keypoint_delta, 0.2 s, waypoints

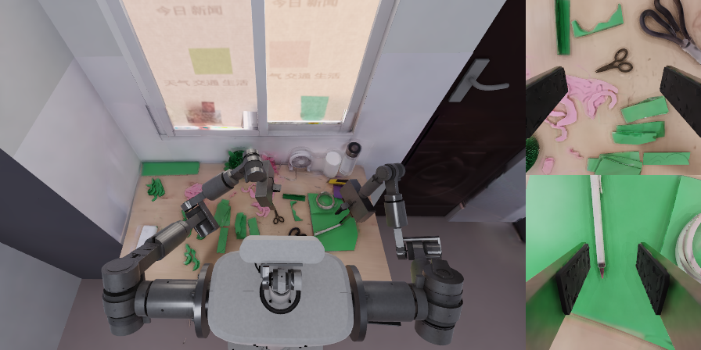R 317 1213 558, -36 92 -14, -30 3 95, 39. L 14 1104 595, 24 97 -1, -8 1 -100, 80. Camera 1276, -2 84 55, 100 3 0

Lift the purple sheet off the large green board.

R500502558529512520553514516 L500500500500500505500500496
